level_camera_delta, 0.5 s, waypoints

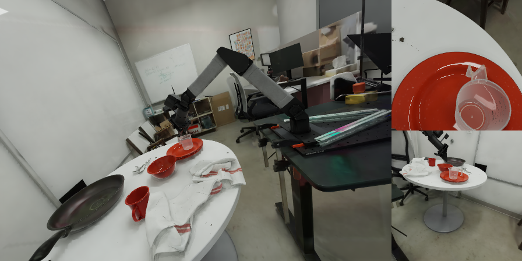R -154 235 762, -47 63 62, 74 -10 66, 33. Camera 391, -10 30 95, 95 30 0

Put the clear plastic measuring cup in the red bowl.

R460530550500499500501
